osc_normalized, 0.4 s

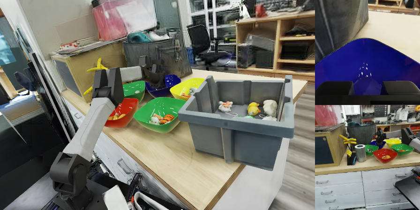R 685 85 39, 82 -12 -55, -15 -99 0, 9. Camera -103 -418 437, 71 52 -46, 48 -85 -22

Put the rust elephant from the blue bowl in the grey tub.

[-0.022, -0.010, 0.229, 0.010, -0.064, -0.001, 0.85]
